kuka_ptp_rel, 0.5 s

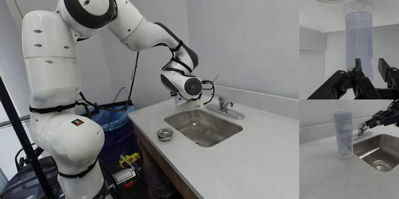R joints 28 11 -17 -129 109 128 -138, 601 256 145, 45 82 -36, -88 48 1, 34. Camera 69 -427 430, 40 86 -32, 87 -47 -17

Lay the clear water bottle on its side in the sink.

PTP_REL {A1 0.39, A2 0.13, A3 -0.39, A4 0.08, A5 0.07, A6 -0.11, A7 -0.03}
GRIP(34.4)
